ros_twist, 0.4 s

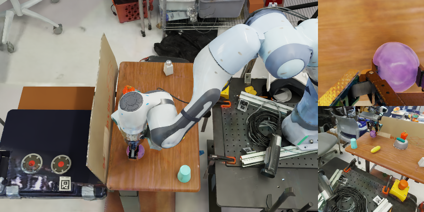R 645 167 55, 2 1 -100, 0 100 1, 48. Camera 517 695 1250, 4 -52 -85, -100 -8 0

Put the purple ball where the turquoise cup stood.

twist: {linear: {x: 0.003, y: 0.006, z: -0.025}, angular: {x: -0.01, y: 0.00, z: 0.04}}
gripper: {position: 0.008}
